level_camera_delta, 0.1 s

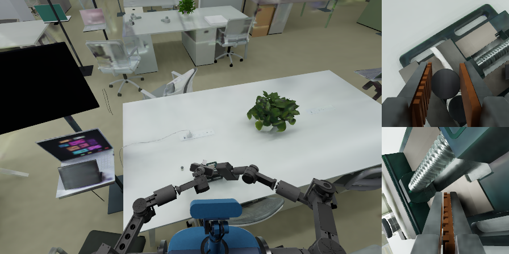R 160 1097 561, -64 71 30, 64 71 -30, 0. L 85 1052 574, 18 81 55, 95 -1 -31, 18. Camera 1137, 0 75 67, 100 0 0

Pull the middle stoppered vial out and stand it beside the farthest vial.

R500500500 L496476500500500500482
